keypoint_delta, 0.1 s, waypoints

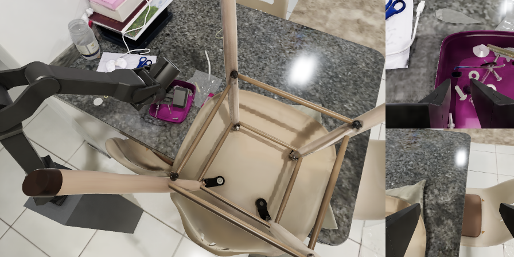R 473 371 167, 26 65 71, 94 0 -34, 86. L -101 609 450, 11 79 60, 98 3 -21, 21. Camera 648, 0 89 46, 100 0 0

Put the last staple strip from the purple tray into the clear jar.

R500500500500499500500499500 L500503502495499500504499498
